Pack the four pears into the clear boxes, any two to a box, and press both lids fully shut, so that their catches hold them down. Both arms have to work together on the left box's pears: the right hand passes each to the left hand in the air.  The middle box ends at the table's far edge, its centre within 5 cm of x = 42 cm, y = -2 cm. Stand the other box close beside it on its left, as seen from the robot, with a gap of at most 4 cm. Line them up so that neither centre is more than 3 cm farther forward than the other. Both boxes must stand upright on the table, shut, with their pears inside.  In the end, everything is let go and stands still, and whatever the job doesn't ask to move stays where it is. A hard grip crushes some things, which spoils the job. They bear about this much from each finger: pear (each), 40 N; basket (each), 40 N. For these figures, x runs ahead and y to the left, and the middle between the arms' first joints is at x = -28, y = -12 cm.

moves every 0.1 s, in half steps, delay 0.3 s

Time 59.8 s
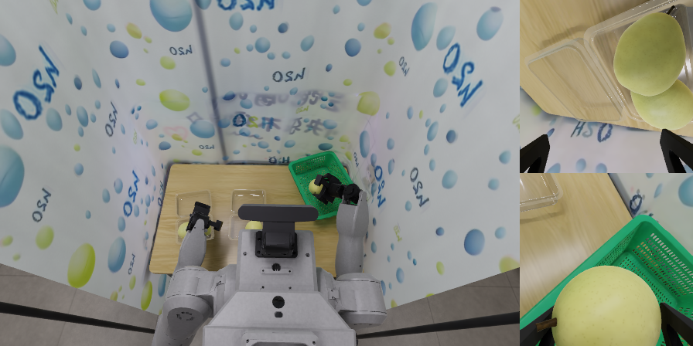C558 R558785408447568551543470585079e575803288 L425800378475586545469537413086e421797255

R439480482501488511500e533494493 L496492514505494493500
R458490482501492502500 L496494514505494493500
R462494485499494498500 L494494513506494490500
R430492478499488503500e519496501 L491492517506492490500
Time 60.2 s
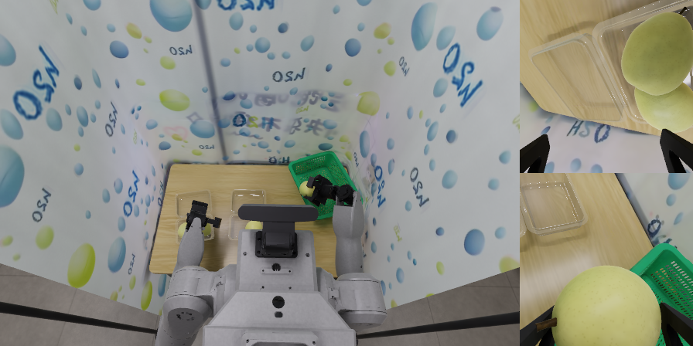C558 R547783404439565545537473589079e579803286 L424800379478586546475541412086e423798256

R443490481500490504500e528494500 L494494513505494493500
R459494484500492500500 L495496512505494493500e495500507
R459498489500494496500 L492496514507492492500e492500507
R429498480498488497500e516496516 L488494516507492492500
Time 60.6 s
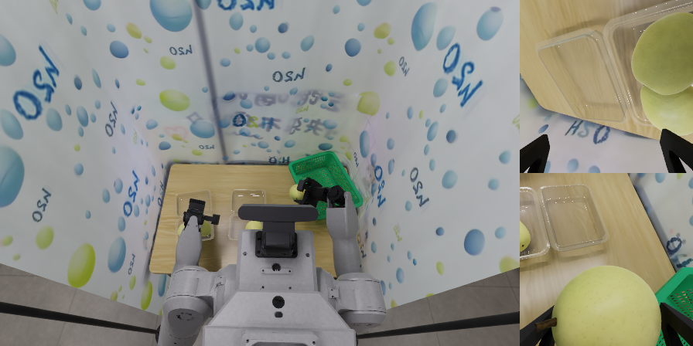C558 R535783399435565539531476592079e582802285 L423798381481586547481544412086e425799258

R444490486500490500500e519494517 L489494513504494495500
R459492489500492496500 L494494513505494493500
R458500491501494490500 L492494514506492490500
R431502479498490492500 L487494514507490489500e497500506
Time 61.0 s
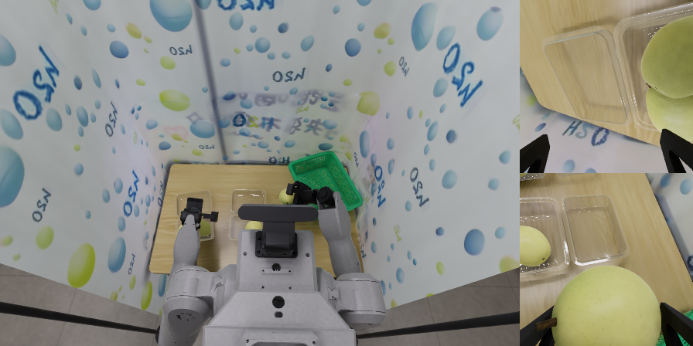C558 R524784395433567532524478595079e585801286 L421798383483586549488547413086e425799259

R448496486498492497500 L491496512505494493500e489498504
R454496492501494493500e510494529 L490496510503496494500
R448504493500494488500e512492537 L486496512505492493500
R435510482498488488500 L487494514507490492500
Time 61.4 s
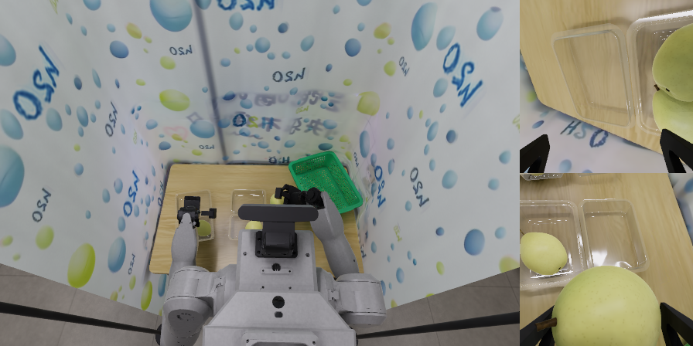C558 R514787390436572526517480596079e587801290 L421797385487585550496550414086e426800261

R461506492500494491500 L494496510505494493500e492498502
R460504498503496489500 L492498509505494493500e487496501
R447512491500494484500 L484496509505494493500
R432514481497488483500 L482498508504492491500
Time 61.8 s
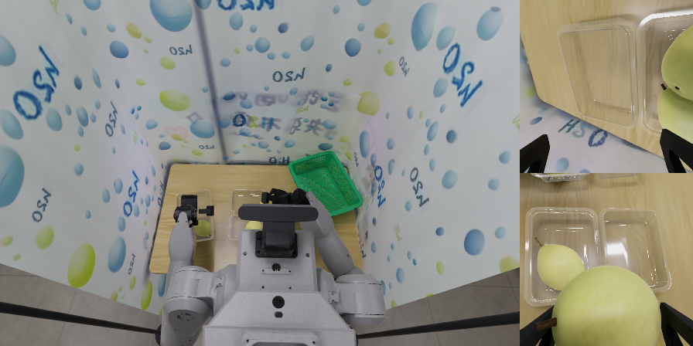C558 R503790386440577520509481598079e587800296 L419797387489585552502552415086e426800262

R455502493500492488500 L491498508505494493500
R460504502505496488500 L492498509505494493500
R450516496502494483500 L489496509507492492500e490498499
R433522483498490480500 L484496512507490492500e486496499
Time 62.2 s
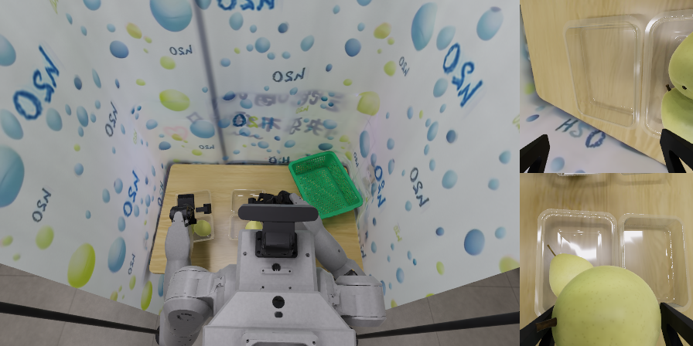C558 R491794382448584515500483599079e585798304 L416796388492584553509554416086e425800263

R453508494500494488500 L488498507504494495500
R462506506505496493500 L487500505502496496500
R465516504506498490500e465502511 L493500504502496496500
R461524492501496490500e459506505 L492498502
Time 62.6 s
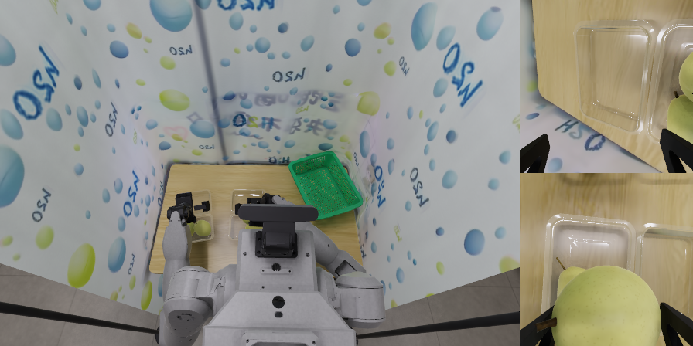C558 R481799378458590511492485599079e581797311 L414796389494583556516556418086e425800263

R460514490500496496500 L493498504502496496500e485496494
R467510491500496496500 L493500504e483494494
R481508499 L492500502
R488502507e473508490 L491500500503498501500
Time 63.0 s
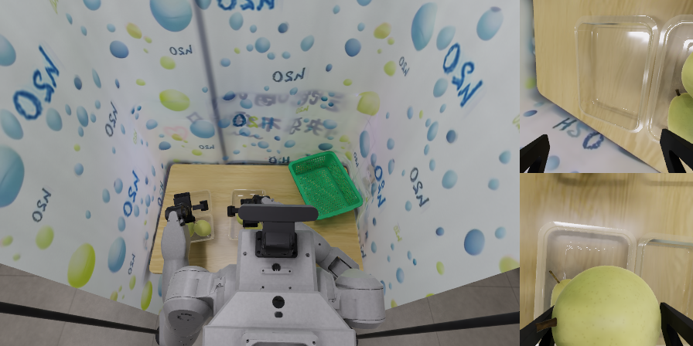C558 R476803378464592512490483598079e576797314 L414796390495583556518556419086e425800263

R489502509e470510480 L493500499
R483506498 L493500499501496497500
R482512489500498500500 L497500502
R485508494 L497500502502498496500e485494494
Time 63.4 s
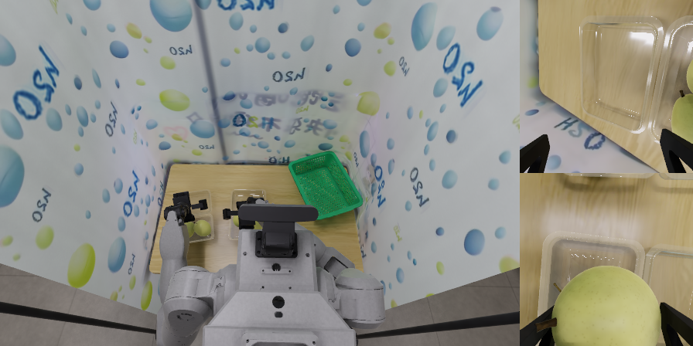C558 R473805378466593512488483598079e573798313 L413795390495582557519557420086e423799263

R488508500e472510479 L497500502e482494492
R491502505e468510477 L493500499
R490498499 L494500501
R492498493 L497500502
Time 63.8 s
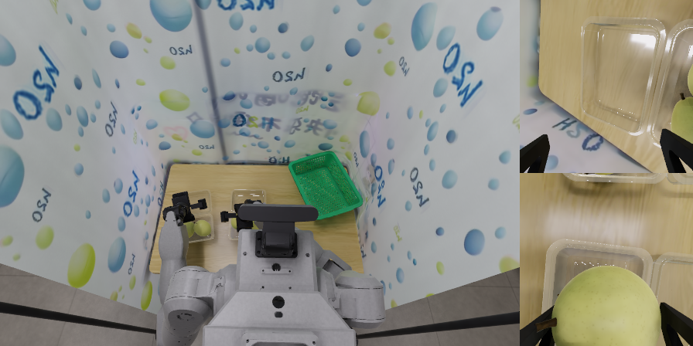C558 R471808376467594511487484598079e570799310 L413795390497582558522557421086e423799262

R496496500
R498494504
R498494505
R498496504
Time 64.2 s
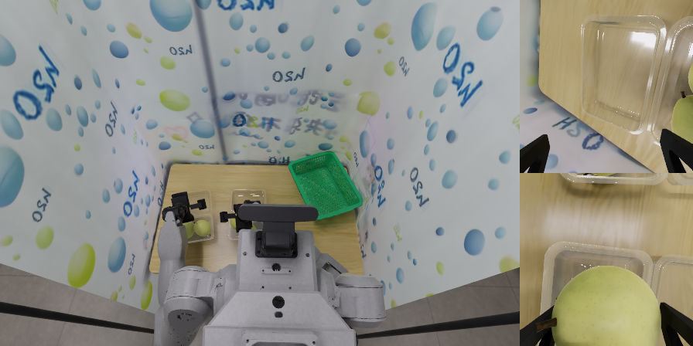C558 R470809375467594511488484598079e567800308 L412795390497582557522557421086e421798262

R498496501
hold
hold
hold
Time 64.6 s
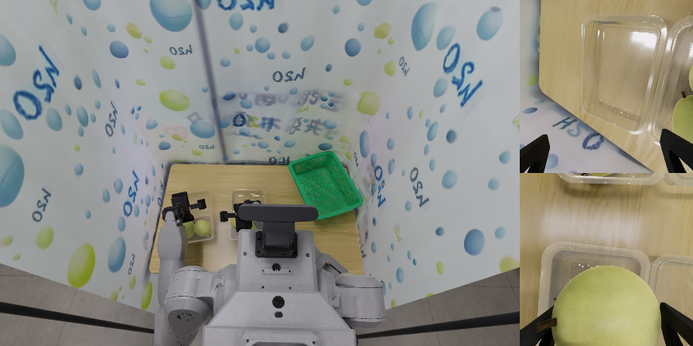C558 R470809376466593512488483598079e566800307 L412795390497582558522557421086e421798262

R498526501
R498554504
R498576501
R500588491494500497500
R501556493e476510458
R502534495e475508464
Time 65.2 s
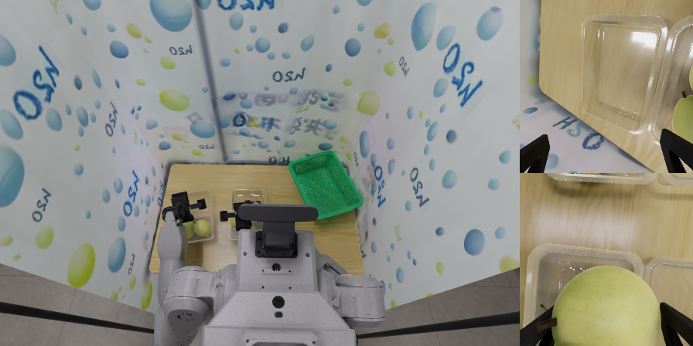C558 R469815378466593514488481597079e565801304 L412795390497582558522557421086e421798262

R495526496
R497524495498500501514
R502514495497500499509
R502506496497500499506
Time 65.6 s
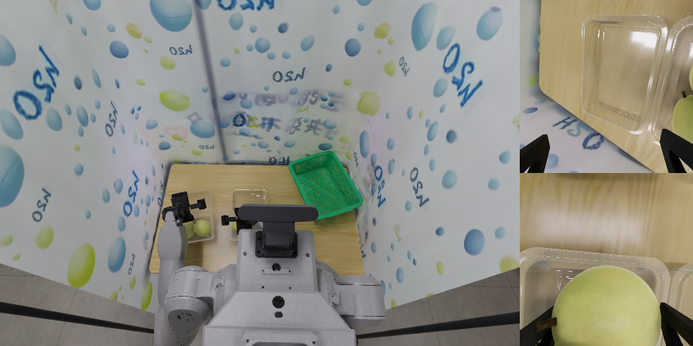C558 R470823378467593513488482598079e563803298 L412795390497582558522557421086e421798262

R501508497
R502508496
R502508496
R504486495
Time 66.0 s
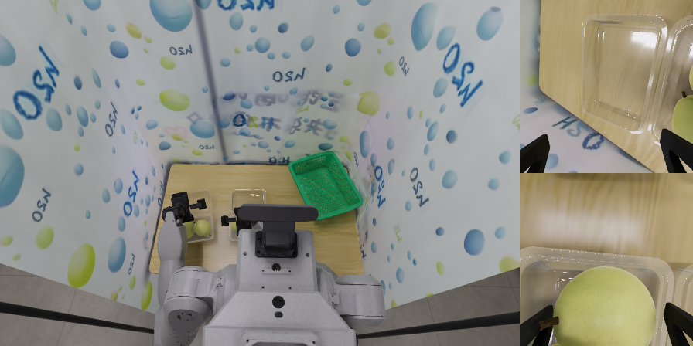C558 R469825378466593513488482598087e562803298 L412795390497582558522557421086e421798262

R509466495
R524436510504504500495
R539412528508510498495e509494525
R553434546510512497491e506496519
R551462554511512499491
R550480548505512497491
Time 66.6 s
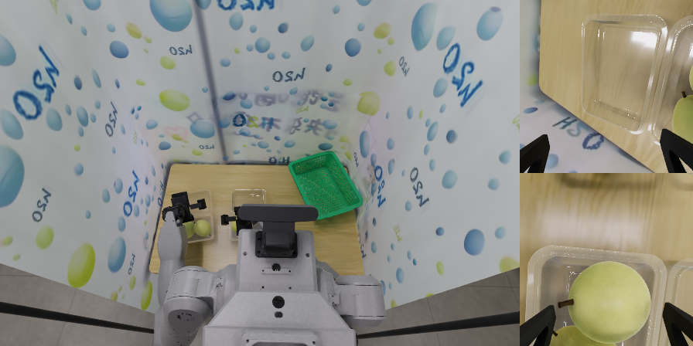C558 R473814377467594513490483598082e563802300 L412795390497582558522557421086e421798262

R536490530502508496491
R538490538505508497491e496500500
R545492548508510498491e494502497
R552494551506512499491
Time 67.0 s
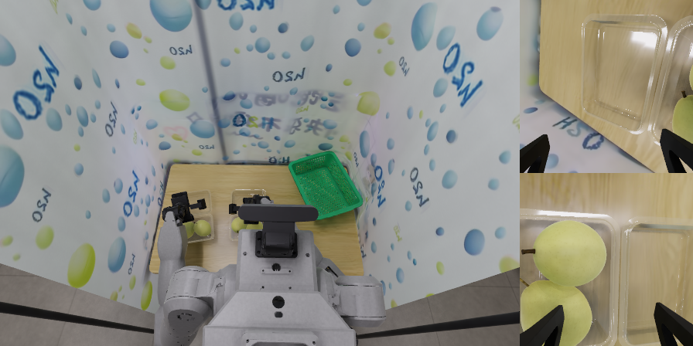C558 R482808387469593519498479598068e565801303 L412795390497582558522557421086e421798262

R531500531503508498491
R535504533502508496491
R546506545504510495491e497500502
R559502559507512496491e498500504
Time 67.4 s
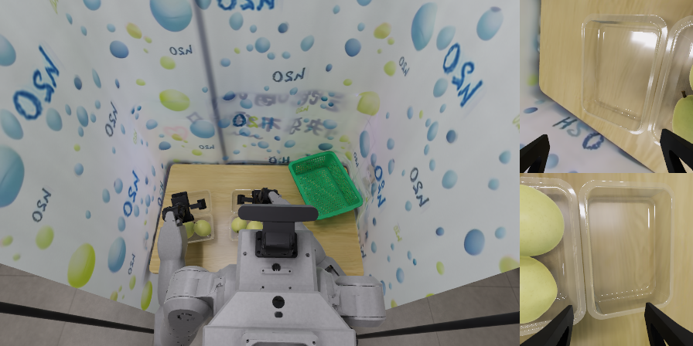C558 R490806396471592526504474597055e565801304 L412795390497582558522557421086e421798262

R539502540505510497491
R528506530502508499491
R539508540503508498491
R557508555507512496491
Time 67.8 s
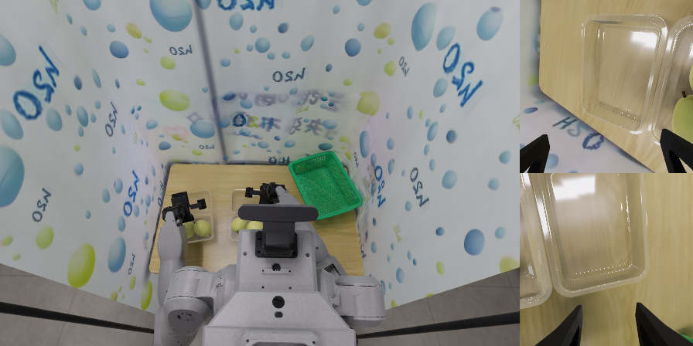C558 R500806405476592531511470595040e566801305 L412795390497582558522557421086e421798262

R542504541505508497491e493500504
R540508535503508498491e491500500
R544512542503510498491
R549516546505512497491
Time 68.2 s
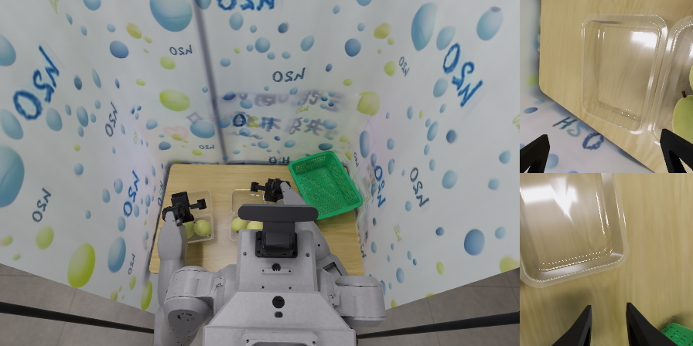C558 R507806413479591536516467593025e566800306 L412795390497582558522557421086e421798262

R538512534503508498492
R538510531503508498494
R539510533503508498495
R540512530503508498495e490500503
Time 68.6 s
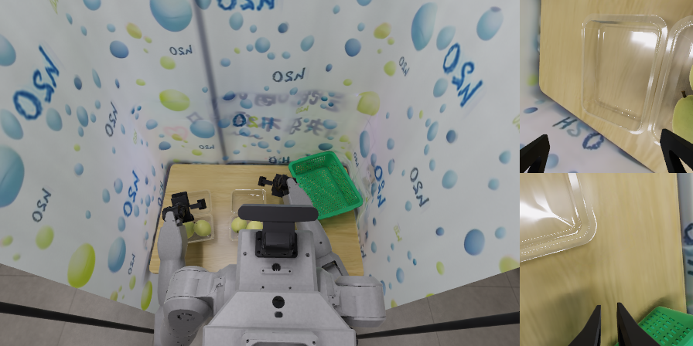C558 R516808421483590540522464591011e566800307 L412795390497582558522557421086e421798262

R535510526503506498500e488500500
R525510520
R507512508499502498500
R509510508499502498506
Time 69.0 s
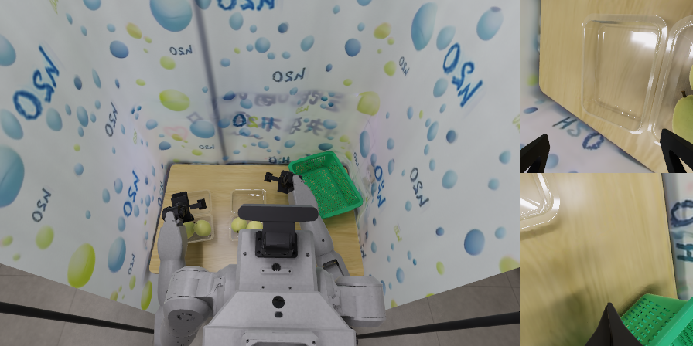C558 R525809427486589544527461588000e566800308 L412795390497582558522557421086e421798262

R514508508502502499500
R515506510e489502497
R516506507502504499500e488502495
R508508507
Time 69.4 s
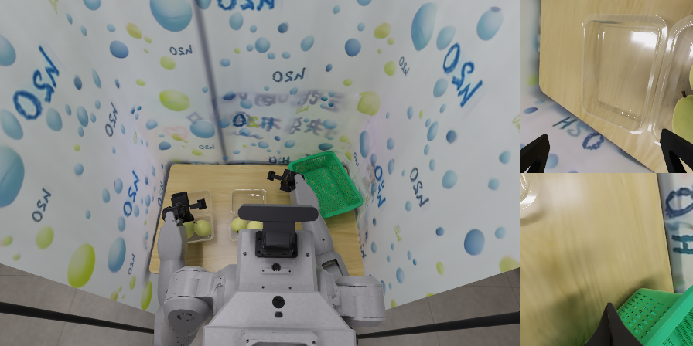C558 R527811429487589544528460587000e565800309 L412795390497582558522557421086e421798262

R506514503
R508512502
R504506500
R503504501
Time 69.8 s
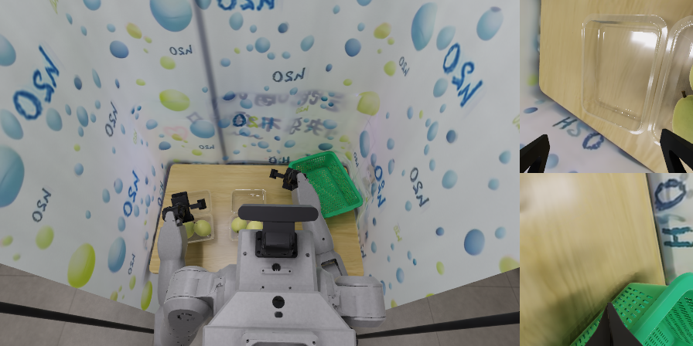C558 R530811432488588546530459586000e564800309 L412795390497582558522557421086e421798262

R502504499
R502504499
R502504499
R502504499
R502504499
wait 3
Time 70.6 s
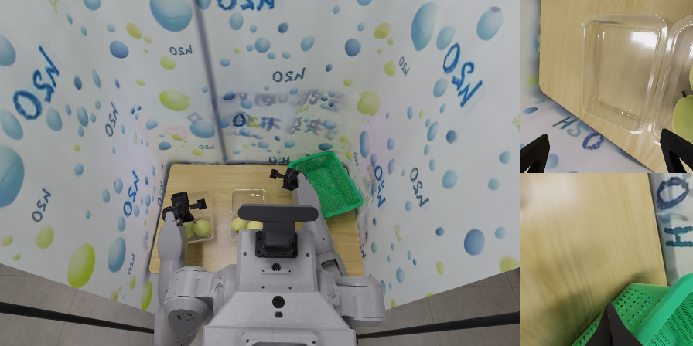C558 R530812432488588546530459586000e564800309 L412795390497582558522557421086e421798262

hold
R505500502 L500496504498500497500
R511500503 L500492509497502495500
R519500505 L500490516495506491495
R526500509 L497488523495506491495e464492534
R531500510 L495496532493508488491e453490543
R531498510 L494500538491510484491
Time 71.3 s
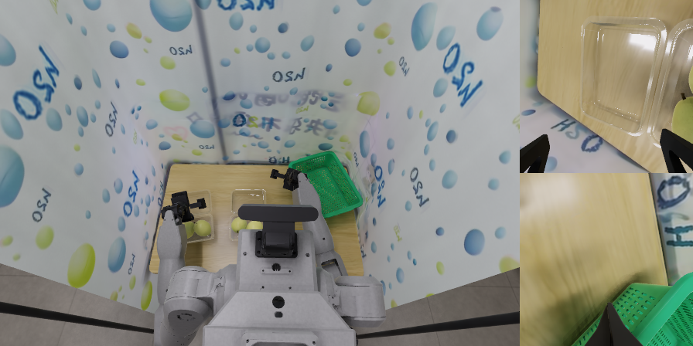C558 R531812432488588546530459586000e565800309 L412795391499583556523555420085e420798264

R523498508 L497510543490512483491
R518498508 L501516546491512484491e462488551
R496496500500502500514 L500526544491512484491e454482545
R474492494500500500506 L495526544491512484491
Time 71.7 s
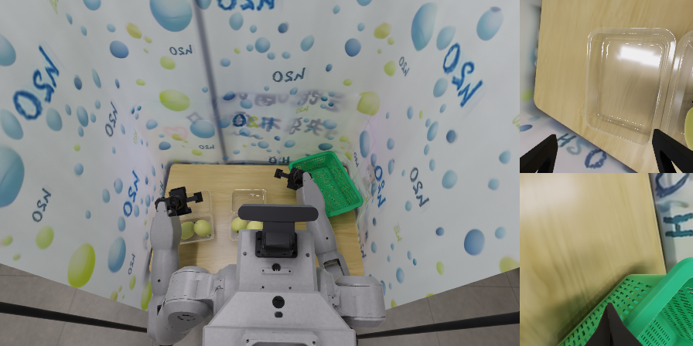C558 R536813433487588545530460587000e566800309 L412795398511585552523549416072e413797272

R448490486498492505507 L493524541492508486491
R428488479497486511500 L504520535495508487491e473486534
R424484479498486513505 L508522526493510488491e465482524
R424484479496484514515 L498522524495508491491
